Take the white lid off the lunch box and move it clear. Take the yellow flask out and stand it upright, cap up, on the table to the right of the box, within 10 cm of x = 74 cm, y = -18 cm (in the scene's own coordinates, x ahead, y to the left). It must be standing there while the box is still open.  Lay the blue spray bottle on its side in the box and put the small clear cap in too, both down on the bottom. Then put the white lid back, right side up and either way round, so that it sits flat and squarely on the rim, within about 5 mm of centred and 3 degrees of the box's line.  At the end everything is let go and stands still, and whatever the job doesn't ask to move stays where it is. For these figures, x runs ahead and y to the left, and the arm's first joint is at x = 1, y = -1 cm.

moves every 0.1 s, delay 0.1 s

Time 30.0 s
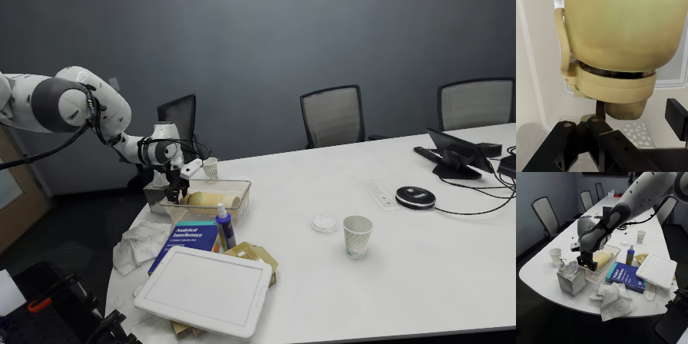C527 R402641478494600499471498404061e388511381

R502509510501498499460
R502508510501498499460
R502505508501498499460
R501503504501498499460
R501502501500498499460
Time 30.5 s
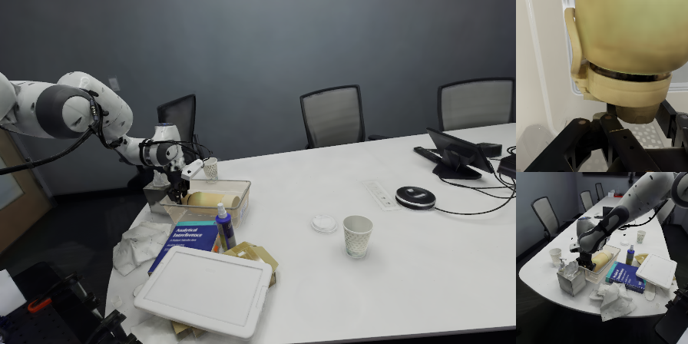C527 R403643481494600501472499404043e388514381

R501502500500498499460
R501502500500498500460
R501502500
R501502500
R501502499
R501502499
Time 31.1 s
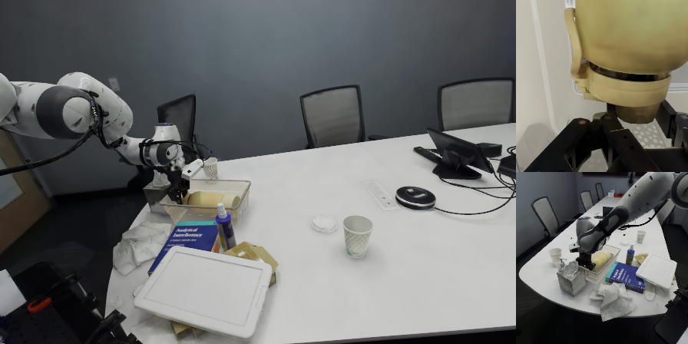C527 R403643481495600501472499404043e388514382

R501502499
R501502499
R501502499
R501502498
R501502498
R501502498
R501502498
R501502498
R502490498
R503479497
R504462496
R506445495
R507431491499499502490
R506424486499499504490
